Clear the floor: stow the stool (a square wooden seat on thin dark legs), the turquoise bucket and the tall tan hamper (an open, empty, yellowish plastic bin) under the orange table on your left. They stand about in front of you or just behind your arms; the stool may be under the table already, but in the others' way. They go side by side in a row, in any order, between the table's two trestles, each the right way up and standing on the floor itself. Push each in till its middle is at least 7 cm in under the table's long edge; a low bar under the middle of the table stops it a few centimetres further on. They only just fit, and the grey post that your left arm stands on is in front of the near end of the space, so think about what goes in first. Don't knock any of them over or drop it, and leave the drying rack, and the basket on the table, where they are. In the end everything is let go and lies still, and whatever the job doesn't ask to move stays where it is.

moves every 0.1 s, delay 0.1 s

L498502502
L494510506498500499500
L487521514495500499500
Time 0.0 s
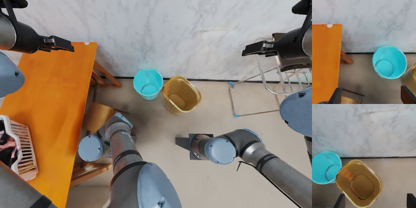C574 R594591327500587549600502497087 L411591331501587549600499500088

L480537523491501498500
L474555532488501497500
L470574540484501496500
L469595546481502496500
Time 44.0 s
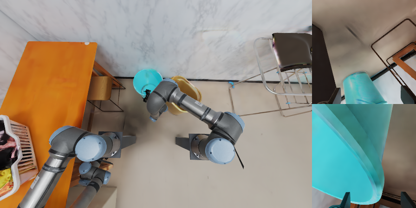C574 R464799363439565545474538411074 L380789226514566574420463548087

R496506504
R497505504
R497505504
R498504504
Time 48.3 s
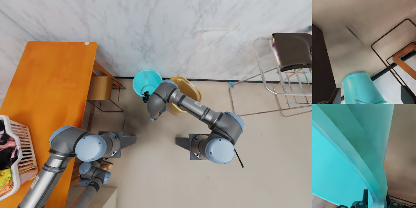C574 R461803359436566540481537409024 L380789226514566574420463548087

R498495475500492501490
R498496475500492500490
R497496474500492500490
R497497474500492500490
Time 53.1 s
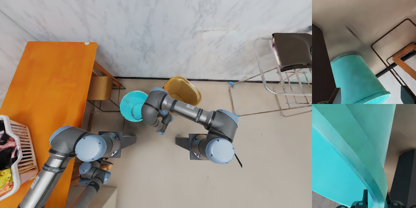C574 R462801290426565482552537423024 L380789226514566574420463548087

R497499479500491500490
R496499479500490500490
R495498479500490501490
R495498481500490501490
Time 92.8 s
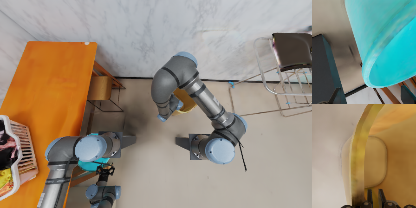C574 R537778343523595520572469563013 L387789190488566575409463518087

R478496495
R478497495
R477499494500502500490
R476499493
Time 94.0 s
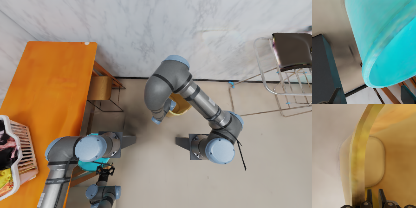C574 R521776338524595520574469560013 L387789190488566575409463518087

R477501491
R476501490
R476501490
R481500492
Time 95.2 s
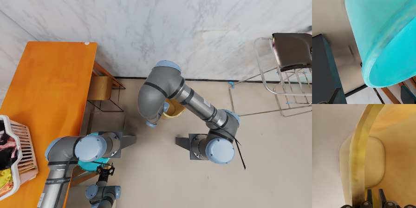C574 R506776331524595520573469561013 L387789190488566575409463518087

R480501488499498500490
R481501487
R481500486499497500490
R480500485500497500490
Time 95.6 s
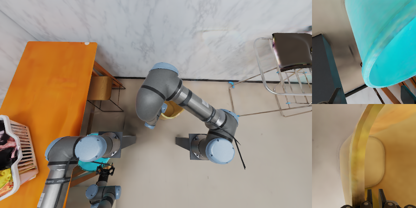C574 R501777329523595520572469562013 L387789190488566575409463518087

R480500484500497500490
R480500484500497500490
R479500484500497500490
R484500488
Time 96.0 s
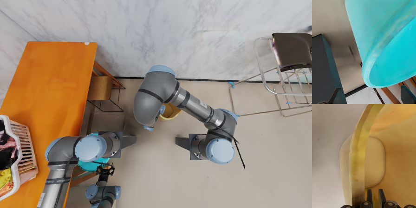C574 R497776325523595521571469564013 L387789190488566575409463518087

R484500487500497499490
R485500485500496499490
R485500483500496499490
R484500482500495500490
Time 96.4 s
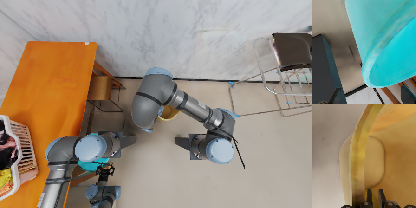C574 R493776322523595521569469566013 L387789190488566575409463518087

R484500481500495500490
R484501481500495500490
R484501481500495500490
R485501483500496500490
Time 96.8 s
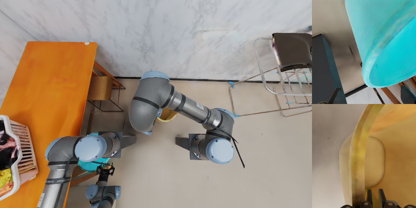C574 R489776318522595522566469568013 L387789190488566575409463518087

R487501482500495500490
R488501480500495500490
R489501479500494500490
R489501478500494500490
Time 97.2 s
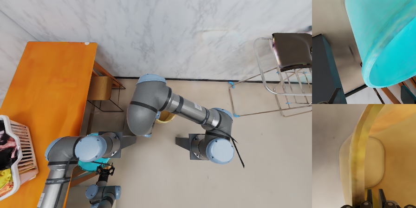C574 R486776314521595523563469571013 L387789190488566575409463518087

R489501477500493500490
R489501477500493500490
R490501477500493499490
R492501481500494499490
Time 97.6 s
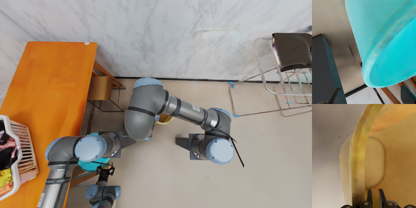C574 R483776308519595524560469574013 L387789190488566575409463518087

R494501480500494499490
R496501480500493499490
R496501478500493500490
R497501476500492500490
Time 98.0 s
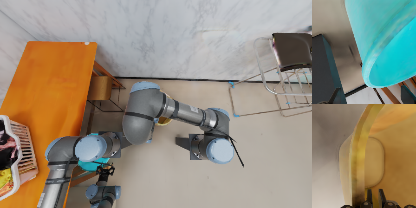C574 R481776304518595525556469577013 L387789190488566575409463518087

R497501476500492500490
R497502475500491500490
R497502475500491499490
R498502479500493499490
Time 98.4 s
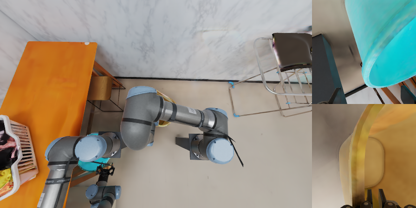C574 R480776298516595527550469581013 L387789190488566575409463518087

R500502479500492499490
R502502478500492499490
R504502477500491499490
R504502476500490499490
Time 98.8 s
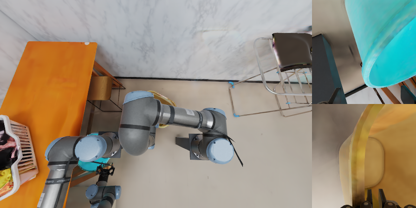C574 R479776293515595528545469584013 L387789190488566575409463518087

R505502475500490500490
R505501477500490500490
R506501477500490500490
R508501477500490500490
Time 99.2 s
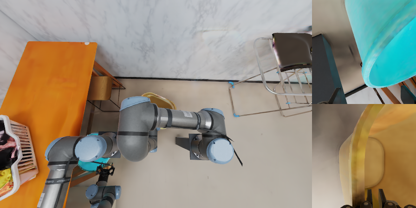C574 R480776287512595529538469587013 L387789190488566575409463518087

R509502477500489499490
R511502477500489499490
R511502477500488499490
R510501480500490499490
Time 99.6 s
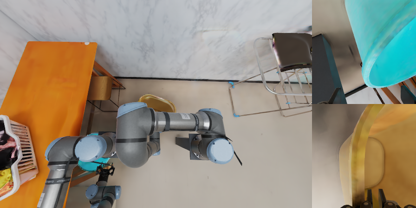C574 R481776282510595529530469590013 L387789190488566575409463518087

R512501481500490499490
R513501481500490499490
R514501482500490499490
R514502482500490500490
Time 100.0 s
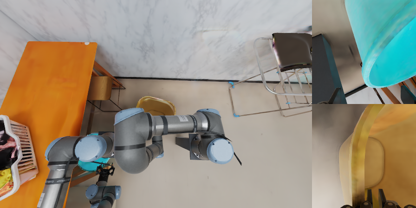C574 R484776277507595530523469592013 L387789190488566575409463518087

R514502484500490500490
R513502485500491500490
R512501487500491500490
R510501490500493499490
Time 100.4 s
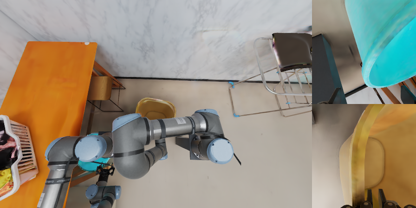C574 R486776273505595530515469594013 L387789190488566575409463518087

R509502491500494499490
R509503492500495499490
R509503493500495499490
R510504493500495499490
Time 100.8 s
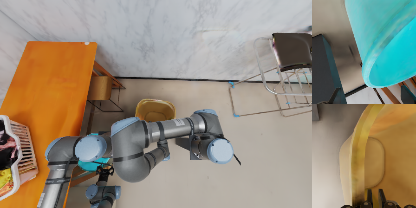C574 R488776271503595531511469595013 L387789190488566575409463518087

R509504494500495499490
R509504494500495499490
R508503495500496500490
R508503495500496500490
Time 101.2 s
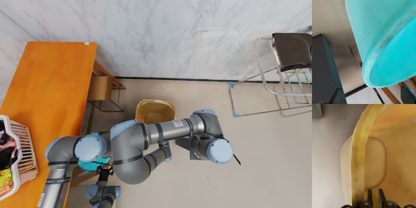C574 R490777270502595531507469595012 L387789190488566575409463518087

R507503496500497500490
R507503496
R506503497500497499490
R506503497
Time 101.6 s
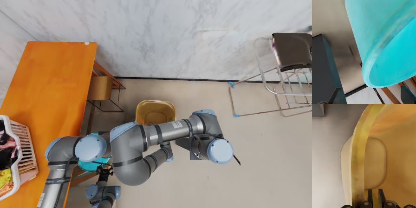C574 R491777269501595531505469595012 L387789190488566575409463518087

R506503497
R505502497500498499490
R505502497500498499490
R505502497500498499490
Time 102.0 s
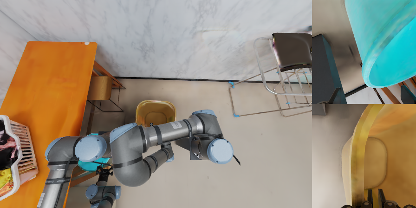C574 R491778268501595531503469595012 L387789190488566575409463518087

R506502497500497500490
R506503497
R506503497
R506503497501498499490
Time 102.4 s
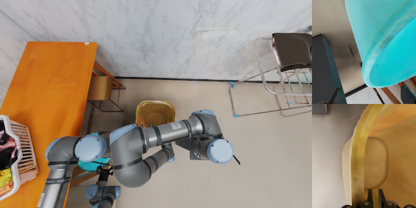C574 R492778267500595531502469595012 L387789190488566575409463518087

R505502498
R504502499
R504501499
R503501500
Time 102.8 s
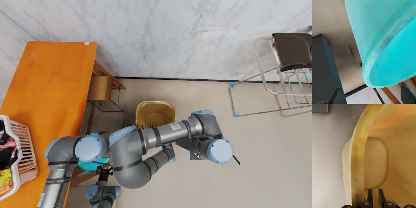C574 R492778267500595531501469595012 L387789190488566575409463518087

R503501500
R503501500
R503501500
R502501501
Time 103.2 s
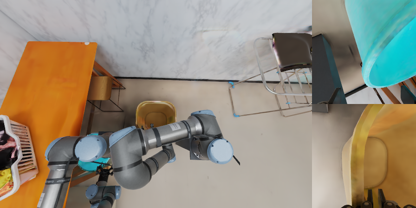C574 R493778267501595531500469595012 L387789190488566575409463518087

hold
hold
hold
hold
R499500500499500501540
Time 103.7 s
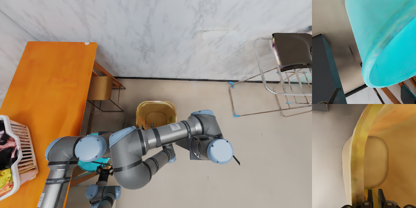C574 R494779267501595532500468595012 L387789190488566575409463518087

R499500500499500501540
R499500499499500501540
R499500499500500500540
R500500499500500500540
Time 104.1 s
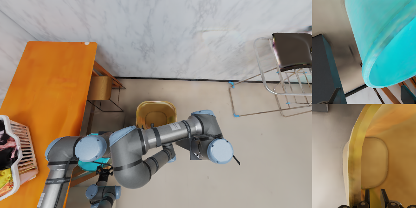C574 R493779267500595531500469595036 L387789190488566575409463518087

R500500499500500500539
R500500499500500500523
R500500499500500500523
R500500500500500500517
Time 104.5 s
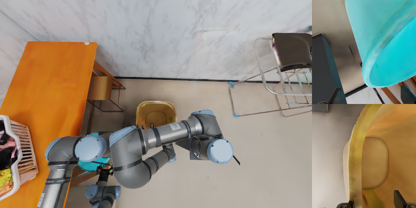C574 R493779267500595531500469595070 L387789190488566575409463518087

R500500500500500500505
hold
hold
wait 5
R500483495500500500513
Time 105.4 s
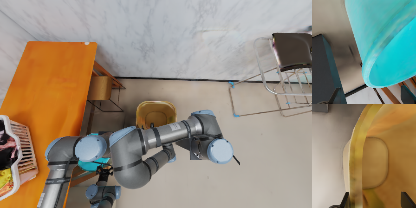C574 R493779267500595531500469595074 L387789190488566575409463518087

R500467489500500500513
R500450484500500500513
R499440480500500500513
R499451483
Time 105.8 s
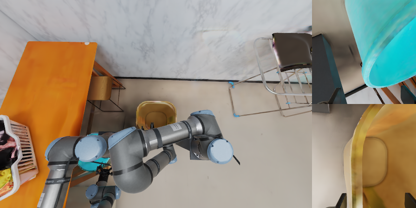C574 R493771264501595531500469595087 L387789190488566575409463518087

R499465488
R500480493
R500490496
R499495498
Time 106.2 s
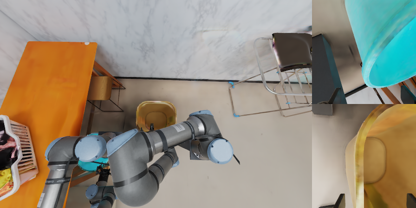C574 R493763262501595531500469595087 L387789190488566575409463518087

R499497498
R499499499
hold
hold
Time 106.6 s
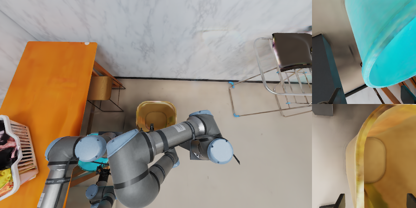C574 R493762261501595531500469595087 L387789190488566575409463518087

hold
R500501503500501500500
R502501509499506501500
R505502520498513502500
R510503533497522504500
R515504547495531506500
